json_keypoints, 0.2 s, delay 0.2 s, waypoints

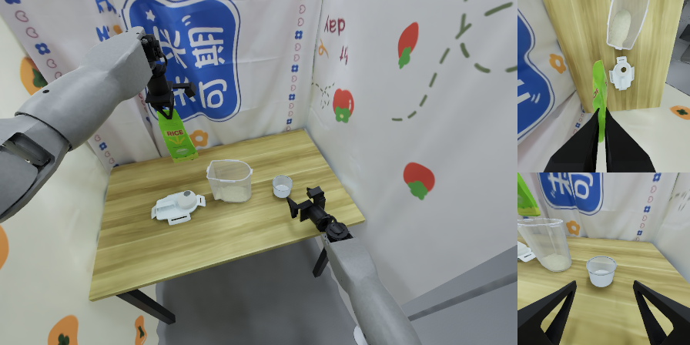R 687 14 94, 79 58 -16, 59 -81 -1, 88. L 729 468 377, 4 3 -100, -96 -29 -4, 7. Base. Head 10 49. Camera 152 68 815, 65 12 -75, 16 -99 -2
{"right": {"points": [591.2, -56.3, 113.6, 654.5, 57.5, 94.2, 718.6, -29.8, 93.6]}, "left": {"points": [725.1, 464.4, 496.4, 716.8, 464.5, 375.9, 742.2, 472.1, 377.1]}, "base": [0.0, 0.0, 0.000], "head": [0.179, 0.864]}

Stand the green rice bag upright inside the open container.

{"right": {"points": [591.5, -56.4, 114.3, 655.1, 57.7, 95.2, 719.7, -31.3, 94.9]}, "left": {"points": [726.0, 422.5, 508.8, 721.6, 424.0, 388.5, 741.2, 428.1, 389.5]}, "base": [0.0, 0.0, 0.001], "head": [0.179, 0.868]}
